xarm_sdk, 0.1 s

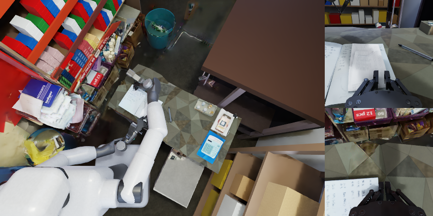R 627 -166 35, 38 50 -78, 82 -57 5, 4. L 381 -258 24, 76 -63 -15, -63 -77 2, 12. Camera 143 -358 1225, 24 0 -97, -1 -100 0
right.set_servo_cartesian([627.2, -165.8, 35.0, 176.7, -38.7, 57.6])
right.set_gripper_position(49)
left.set_servo_cartesian([381.0, -257.8, 24.3, 170.5, -81.5, -30.0])
left.set_gripper_position(142)

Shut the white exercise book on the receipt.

right.set_servo_cartesian([625.4, -169.5, 58.9, 178.1, -39.4, 57.7])
right.set_gripper_position(65)
left.set_servo_cartesian([378.9, -245.5, 0.9, 178.4, -78.6, -37.2])
left.set_gripper_position(139)
